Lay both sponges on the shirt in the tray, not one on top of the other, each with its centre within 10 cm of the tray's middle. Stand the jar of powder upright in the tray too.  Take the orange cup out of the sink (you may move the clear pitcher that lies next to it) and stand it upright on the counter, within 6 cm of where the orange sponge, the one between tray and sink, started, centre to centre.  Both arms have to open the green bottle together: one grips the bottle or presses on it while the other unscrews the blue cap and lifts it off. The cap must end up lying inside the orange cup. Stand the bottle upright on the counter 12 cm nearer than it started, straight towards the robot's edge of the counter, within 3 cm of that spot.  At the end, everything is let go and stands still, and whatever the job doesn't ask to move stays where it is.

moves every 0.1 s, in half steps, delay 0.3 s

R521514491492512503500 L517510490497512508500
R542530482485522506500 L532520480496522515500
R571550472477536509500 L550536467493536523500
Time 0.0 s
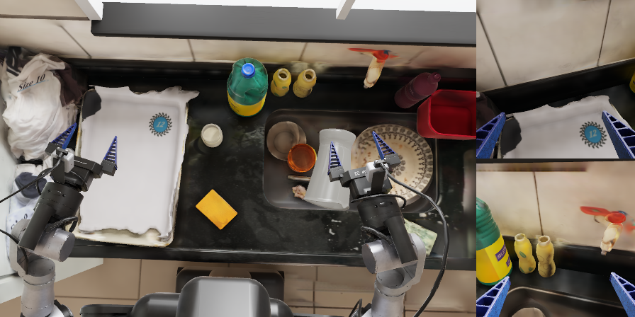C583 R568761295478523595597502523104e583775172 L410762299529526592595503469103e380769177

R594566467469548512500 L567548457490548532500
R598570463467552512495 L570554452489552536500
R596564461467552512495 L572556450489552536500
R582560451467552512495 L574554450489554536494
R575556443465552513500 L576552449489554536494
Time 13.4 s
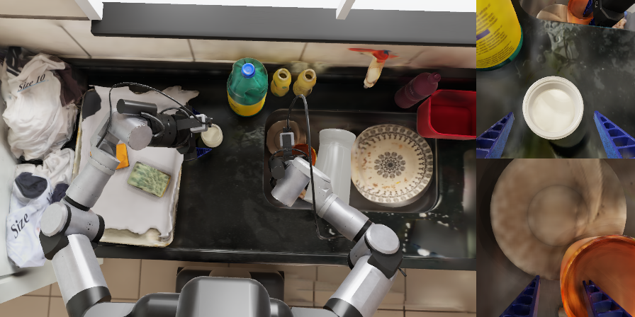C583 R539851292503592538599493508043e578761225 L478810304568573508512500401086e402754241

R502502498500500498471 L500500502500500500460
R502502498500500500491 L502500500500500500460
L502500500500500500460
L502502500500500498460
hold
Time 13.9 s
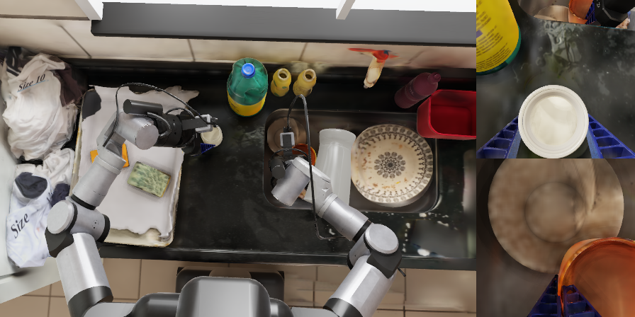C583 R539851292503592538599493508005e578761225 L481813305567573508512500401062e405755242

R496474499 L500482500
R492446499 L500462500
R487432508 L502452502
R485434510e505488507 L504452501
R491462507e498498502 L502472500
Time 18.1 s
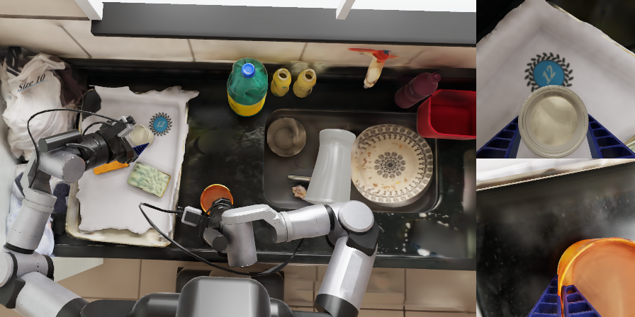C583 R478814247465592516527493596005e562753239 L429809305556573539557500418062e374751215

R508474497500500500520 L489474491500500500530
R516450496500500500505 L477450483500500500512
R521436505 L483436482500500500513
R524434513 L498434482502500498509
R531436534503516504505 L534434497514496484505
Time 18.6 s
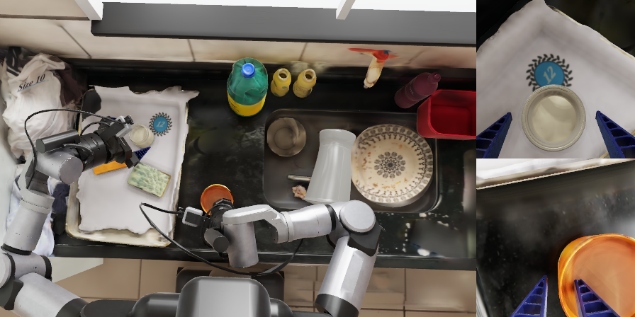C583 R479811246466593516527494596029e563752240 L427805304556573539557500418092e373750214

R537438551505532505505 L564438508524494470500
R557432567507540505506e550446493 L597440515529492464500
R571426577507542507500e563438485 L614440523533490461500
R581420576507544509506 L624440524533492461500e541584492
R584418567505544509500 L622440524533492461500e559592500
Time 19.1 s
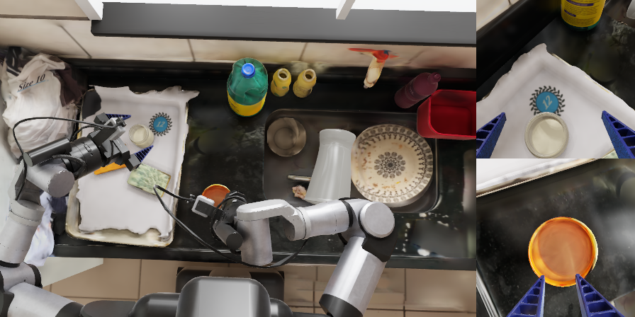C583 R488795254466591523541493591034e571742240 L435788305564558551561502421103e370748208

R591418558505546509506 L622436524533492461500
R596420552507548509500 L624438524533492459500
R599422547507556509507 L624438524533494461500
R603422543507562509505e546436453 L619442526531492461500
R598426549508564511507e535436459 L590456522524494470500
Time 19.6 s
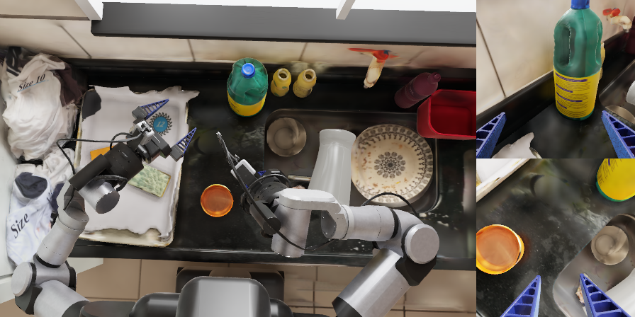C583 R510774271473587540575493566042e586728233 L466771313571514569569503428103e383768207

R591428558510562511505 L564474513515496480500
R566448552505546507505 L529490508507498491500e530510510
R542462543505530505500 L512502500
R519482522503514504500e499480496
R507496505e501484496
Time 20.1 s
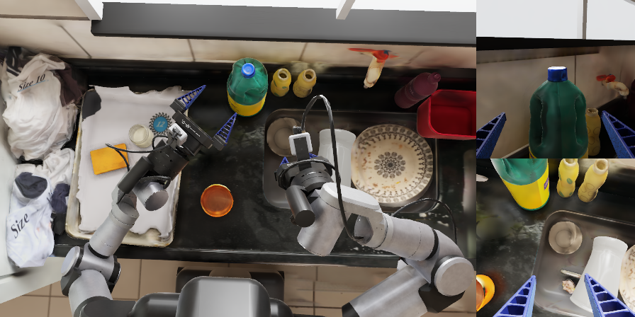C583 R534756284491583555598498518052e595715224 L489759318566479572574500433103e404782212

hold
hold
hold
hold
hold
